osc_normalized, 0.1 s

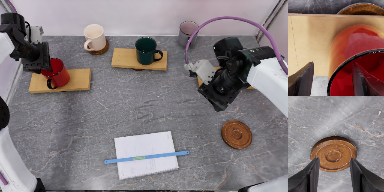R 303 -254 128, 17 6 -98, 75 -66 9, 36. L 473 391 93, 41 3 -91, 10 -99 1, 42. Camera 1 -5 718, 49 0 -87, 0 -100 -1

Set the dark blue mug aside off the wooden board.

[0.122, -0.110, 0.052, 0.026, -0.033, -0.193, 0.04, -0.012, 0.000, 0.066, 0.001, -0.028, -0.001, 0.00]
